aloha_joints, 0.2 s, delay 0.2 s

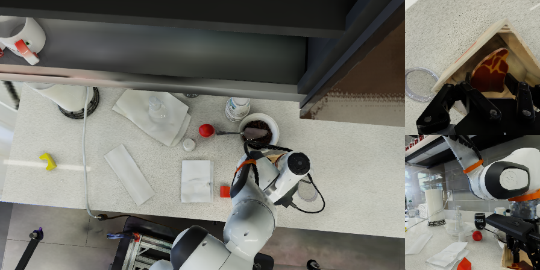R joints -10 8 -15 -141 5 149 -9, 434 -207 29, 0 0 -100, 36 93 0, 66. Camera 232 20 1462, 19 5 -98, 27 -96 0
[-0.182, 0.138, -0.254, -2.459, 0.091, 2.592, -0.151, 0.75]

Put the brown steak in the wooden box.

[-0.182, 0.142, -0.254, -2.455, 0.091, 2.592, -0.152, 0.37]
